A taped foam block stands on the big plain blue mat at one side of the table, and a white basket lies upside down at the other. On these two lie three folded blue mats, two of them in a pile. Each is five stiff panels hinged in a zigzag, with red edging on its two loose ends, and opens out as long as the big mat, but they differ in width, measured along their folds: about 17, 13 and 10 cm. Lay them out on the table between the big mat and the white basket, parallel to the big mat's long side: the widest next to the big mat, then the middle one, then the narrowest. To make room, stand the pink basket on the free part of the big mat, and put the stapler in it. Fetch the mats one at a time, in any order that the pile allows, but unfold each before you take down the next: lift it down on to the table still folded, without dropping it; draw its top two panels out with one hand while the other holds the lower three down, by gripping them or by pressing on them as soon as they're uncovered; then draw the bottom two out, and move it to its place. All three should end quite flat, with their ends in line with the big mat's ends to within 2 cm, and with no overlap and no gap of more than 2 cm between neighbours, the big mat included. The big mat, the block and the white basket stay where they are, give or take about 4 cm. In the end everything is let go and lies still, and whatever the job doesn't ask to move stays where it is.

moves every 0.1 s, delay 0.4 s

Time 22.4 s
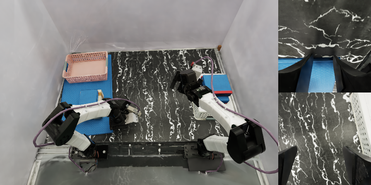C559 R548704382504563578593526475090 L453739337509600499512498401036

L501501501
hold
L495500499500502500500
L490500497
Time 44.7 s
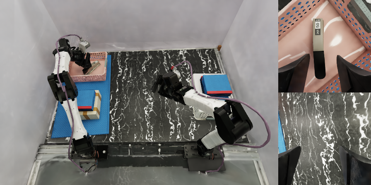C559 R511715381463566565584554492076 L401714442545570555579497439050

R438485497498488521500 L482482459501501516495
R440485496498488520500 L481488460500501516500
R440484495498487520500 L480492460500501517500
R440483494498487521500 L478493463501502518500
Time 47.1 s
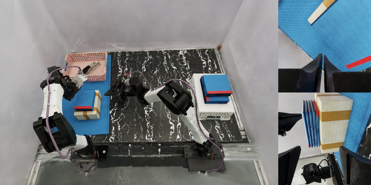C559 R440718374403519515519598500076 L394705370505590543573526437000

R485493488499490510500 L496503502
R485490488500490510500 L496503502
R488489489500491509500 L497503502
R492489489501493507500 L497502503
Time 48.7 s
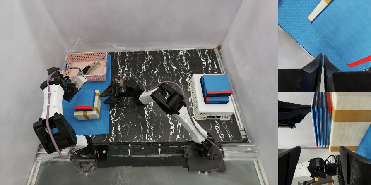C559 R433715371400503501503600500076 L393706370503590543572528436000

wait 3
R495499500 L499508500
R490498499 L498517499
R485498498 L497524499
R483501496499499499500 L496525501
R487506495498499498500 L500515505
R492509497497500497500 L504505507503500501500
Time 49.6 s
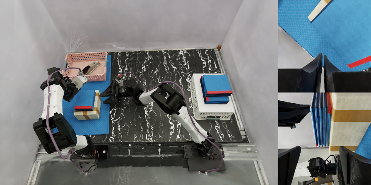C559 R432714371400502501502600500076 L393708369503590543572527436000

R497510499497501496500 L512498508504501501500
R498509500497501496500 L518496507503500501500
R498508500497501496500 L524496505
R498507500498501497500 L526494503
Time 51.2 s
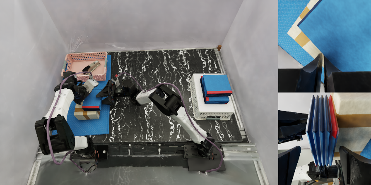C559 R428715370400504499504600499076 L404715369503591542572527436000

L505495500
L506495500
L506495500
R500499500501500501460 L505495501
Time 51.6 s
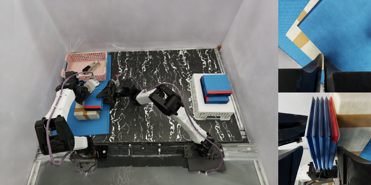C559 R428715370400504499504600499066 L406715369503591541572527436000

R500500500500500500460 L502496501
R501501500500500500470
R501500500500500500485
R500500500500500500485
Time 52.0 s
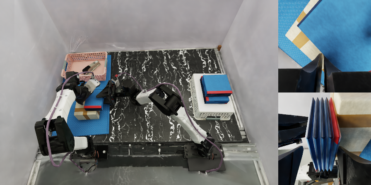C559 R428714370400503499503600500056 L407714369503590543572528437000

R500500500500500500485
hold
hold
hold
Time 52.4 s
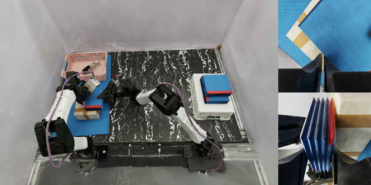C559 R428715370400503499503600500041 L407714369503590543573528437000

hold
R501494500 L499484500
R501487500 L498469500
R501481500 L496455500
R501481500 L496462500
R507467500 L498456495
R513453500 L499450491497501500500
R526455508500500497490 L501452501498497496500
R536458515502499496490 L503463511499492493500
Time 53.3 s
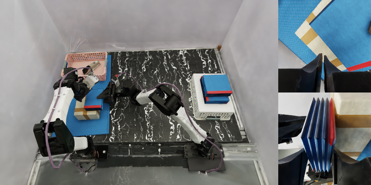C559 R428715370400503499503600500041 L407703372503589546572530438000

R543467521503498494490 L506485514496489489500
R549482526502498492490 L509498515494487486500
R551492522501497490490 L511496519497486485500
R548496515500496490490 L513492521500486485500
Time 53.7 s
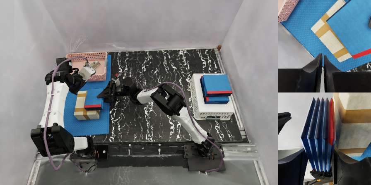C559 R431708370400506500506600499041 L407686374502586551573533440000

R547495510500494491490 L515493522500486484500
R547492508501494492490 L516496523500486483500
R548491508501494493490 L518498523500487483500
R550492509501494493490 L520501524499487483500
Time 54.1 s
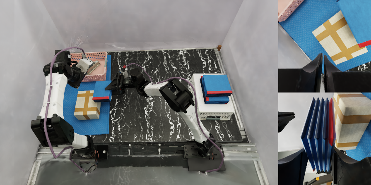C559 R444708381401514503514599500041 L408685379506587548583522449000

R550493509500494494490 L522501525500487483500
R549494507499494494490 L522501527501487484500
R549494506499494495490 L522503528501487484500
R549492505499494496490 L523504529502487484500
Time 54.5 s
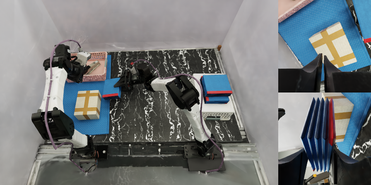C559 R456710387403522502522597502041 L412684384511587549592510461000

R547489505500494497490 L522504530502487484500
R547486506500494498490 L523506530502487483500
R547484506501494499490 L524507530501488483500
R545481507501493500490 L525508530501488483500
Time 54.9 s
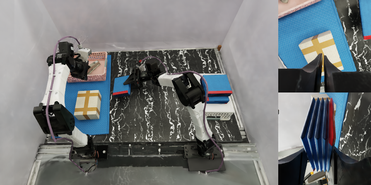C559 R470716393405530502530595500041 L417686390517586549596497473000

R545483507501494501490 L526510529501488483500
R546486506500494501490 L527511529501488483500
R545492504498494501490 L527512527500488483500
R546497503496494501490 L527518525498488483500
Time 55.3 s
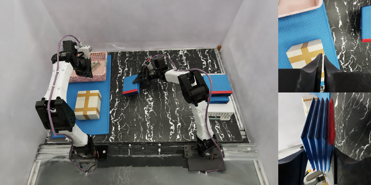C559 R483719399407536502536593501041 L423689395522584550597483485000

R545501503495494502490 L527522524497488483500
R545505500494495502490 L527523523497488483500
R545506499493495503490 L527522523498488483500
R544504499493496503490 L528520523498488483500
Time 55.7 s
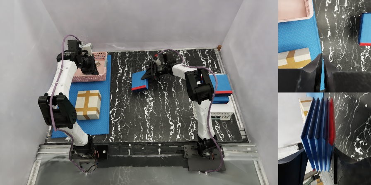C559 R496718405408538504539592506041 L430691402527580554595470496000

R542501500494496504490 L527519523498488483500
R529504494493496505490 L531522526498487481500
R516507489493496506490 L534525527497485479500
R504507485492496507490 L536527529497484477500
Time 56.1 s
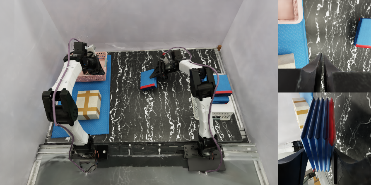C559 R510723411409542504542590507041 L437697406532578554590457509000

R499506486493497508490 L537526531497483476500
R499507487493497506490 L535523533498483476500
R499509488494498505490 L533519533499483476500
R500509488494498504490 L524512526501487481500
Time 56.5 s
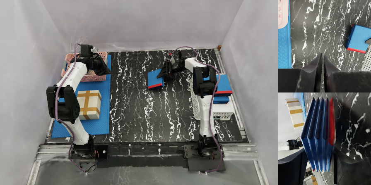C559 R518728413410543503543590507041 L445704411537575555580444522000

R500510489494498503526 L522509525501488482500
R501512489494499502526 L519506524502489484500
R501512489494499502522 L519507525502490484500
R501507489494499502500 L515509518501493488500
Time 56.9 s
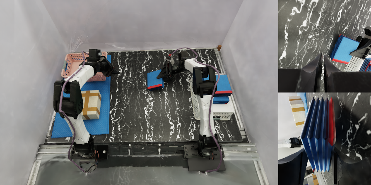C559 R518728412408540502540592507041 L455711418542569559562431537000

R501500490494499501500 L513509515500494490500
R501498490493499500500 L511506514501495491500
R501497490492500499500 L510506514501495491500
R501495490492500499500 L509507513501496492500
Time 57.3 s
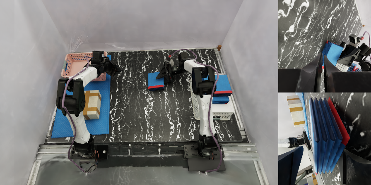C559 R518732412408540501540591507066 L459713423545563563548423542000

R501493490492500499500 L509509512501496493500
R500491491492500499500 L508508511501496493500
R500491491492500498500 L509508511501496493500
R500490491493500498500 L507508508501497495500
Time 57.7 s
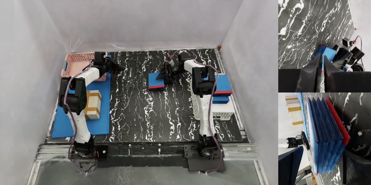C559 R518732412409542502542591507066 L461713426546560566540420545000

R500490491493499500500 L504508506501498497500
R499490491494499500500 L503508504
R499490491494499501500 L501508503
R498491491494499501500 L501509502
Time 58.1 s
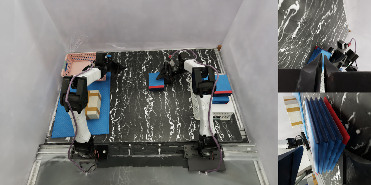C559 R519733412410544501544590505066 L463713429547557568533418546000

R498491492495499502500 L501509501
R498491494496499502500 L501506501
R498493495497499502500 L500502501
R498493497 L500498501
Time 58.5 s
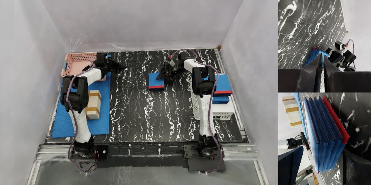C559 R519732411411545500545589504066 L464714430547556568532417546000

R498494498 L499498501
R499495499
R499496500
R499496500
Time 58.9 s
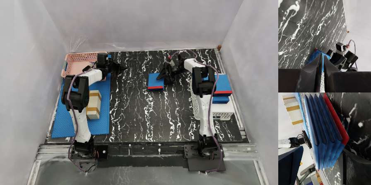C559 R519731410411545498545589500066 L464716430547556568532417546000

R499497501
R500498501
hold
hold
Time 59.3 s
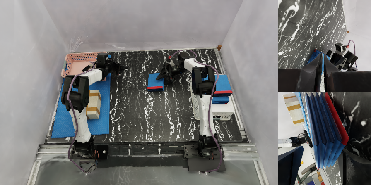C559 R519731409410544498544590500066 L464716430547556568532417546000

hold
R506499502
R511498502
R517497502
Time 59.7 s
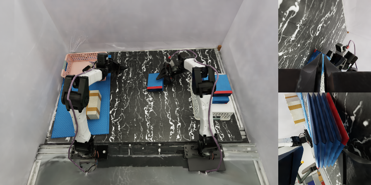C559 R518730409410544498544590500066 L464716430547556569532417546000

R520498501
R524500501
R527503501498502499500
R529499500497502499500
R530496498496501499500
R531491498495501499500 L504498498501501501500
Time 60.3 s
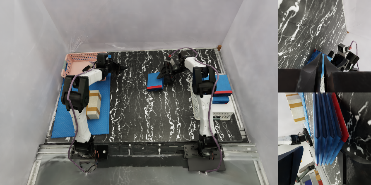C559 R521727410410543497543590504066 L464716430547556569532417546000

R532491497495501499500 L508497497501502502500
R524500492499499494462 L512496495502502503500
R516507487503497489462 L515495493503503503500
R507511486509495484472 L515493493504504504500
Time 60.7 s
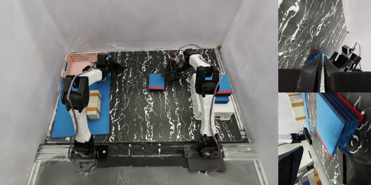C559 R528722412410543500543590507066 L464716430547556569532417546000

R506509486514494479500 L513492493504504504500
R502503489519493477500 L512492493505504504500
R500501494523492476500 L512491493505504504500
R500505495523493475500 L513492492505504504500
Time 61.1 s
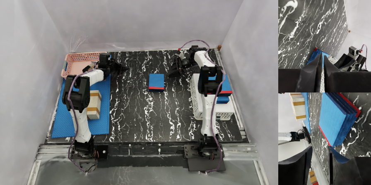C559 R533720411411546501546588511028 L468716428547557567534418546000

R502510496522494475500 L513491493505504503500
R502513497522494475500 L513491493505504502500
R502512499523494475500 L513491494505504502500
R500510500524494475500 L512493494505504501500
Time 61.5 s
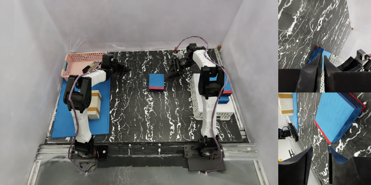C559 R530716408419559503557576531028 L472717427548558566538418544000

R499508500525495476500 L512494495505504501500
R498507500525495476500 L512496495505504500500
R498506501526495477500 L512497496504504499500
R498506503526495477500 L512499497504505499500
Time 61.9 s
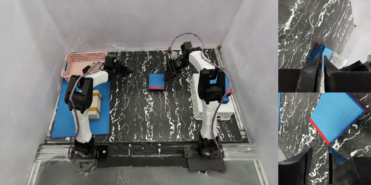C559 R527716404430571509565557550028 L476719424549558565540419543000

R498507503527495478500 L512502497503505498500
R497506504527496479500 L512506496502505498500
R496506504528496479500 L513510495501506497500
R494504505529496480500 L514514494500506497500
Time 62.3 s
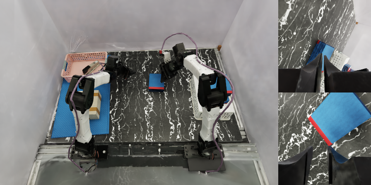C559 R522714400441579519566534567028 L479719423550558564541419542000

R493503505530496481500 L514518493499506497500
R493502505530497481500 L514519493498505497500
R493501506531497482500 L515517492498505497500
R493501507531498483500 L516515493499505496500
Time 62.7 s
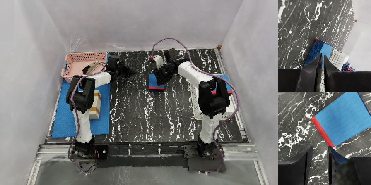C559 R516715396450581530561508579028 L481719423553556564541418539000

R493501507532498483500 L516514492499505496500
R493501507532499484500 L516514492499505496500
R493500507532499484500 L516514492499505497500
R494499508533500485500 L517512491499505498500
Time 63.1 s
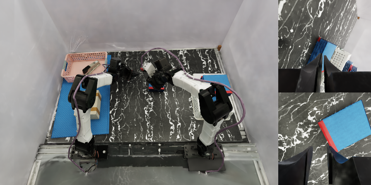C559 R509716391456579542549482585028 L483723421555557561541418540000

R496498509533501485500 L518511491500504498500
R498499509534502485500 L514509493500504498500
R500499509534502485500 L509508495500503498500
R503502510533504484500 L504508498
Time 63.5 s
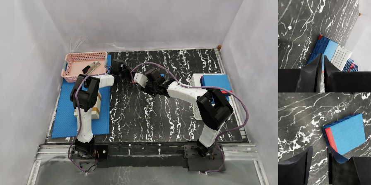C559 R503719387461574555535457583028 L487726420557557559541418539000

R507507511532505483500 L502507498
R513514513530508481500 L502506498
R518516512528509481500 L502507498
R520511512524510485500 L502506498
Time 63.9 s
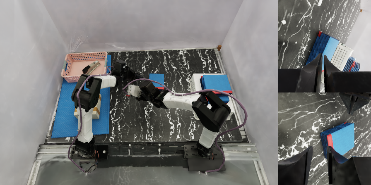C559 R498720384463563569520433572028 L490726418559556558541417538000

R521505512521511488500 L502505498
R521501511518511491500
R521502509515511492500
R523507506513511492500 L500498501
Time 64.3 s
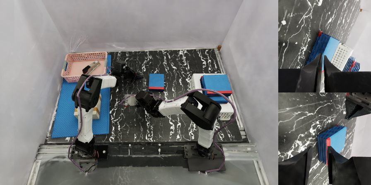C559 R497726384471553579504418557028 L490728418560556557541417538000

R523509504511511492500
R524511504511511492500
R523509503510510493500
R522506502508510495500
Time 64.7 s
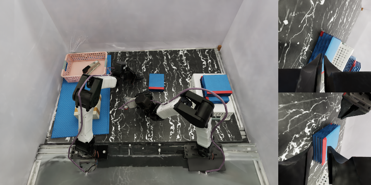C559 R498726386475545585499412547028 L491728418561556557541417538000

R520503501507509497500
R519502501506509498500
R519503500505509498500
R519505499504509498500
